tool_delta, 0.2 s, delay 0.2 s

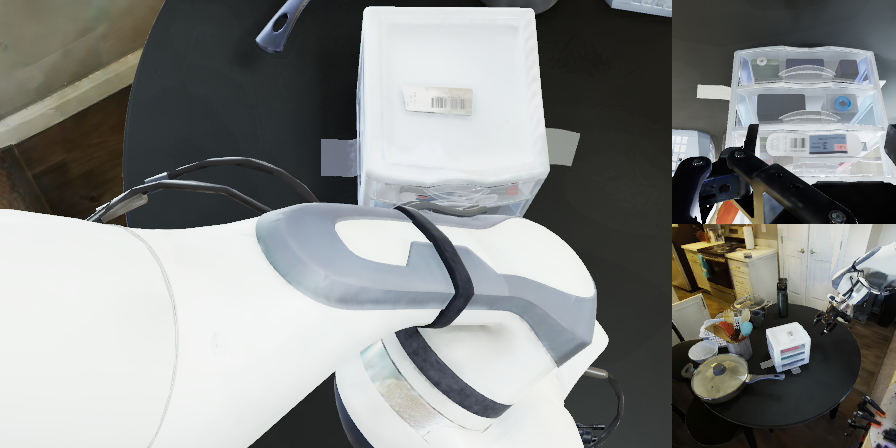R 121 775 240, 0 71 71, -100 -1 0, 89. Camera 916, 0 94 34, 100 0 0

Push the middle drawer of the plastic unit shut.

done
